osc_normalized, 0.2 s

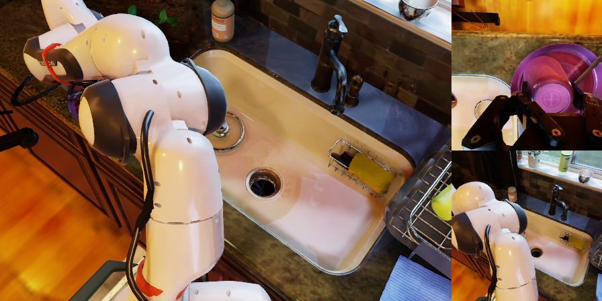R 279 626 74, -2 -2 -100, -4 100 -2, 62. Camera -97 -155 1084, 40 35 -85, 66 -75 0

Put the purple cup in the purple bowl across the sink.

[-0.001, -0.003, -0.019, 0.000, 0.000, 0.000, 0.52]
